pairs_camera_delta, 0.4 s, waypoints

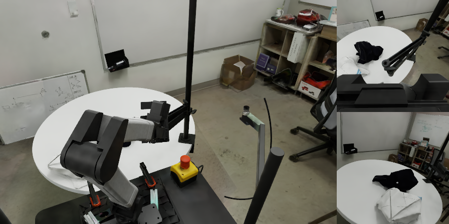R -53 108 917, -8 2 100, 100 -6 8, 51. Camera 847, 0 -81 -58

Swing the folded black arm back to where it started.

position x=-12 y=+4 z=+39 rotation rx=+5.9 ry=-5.0 rz=-2.8 grip=-1
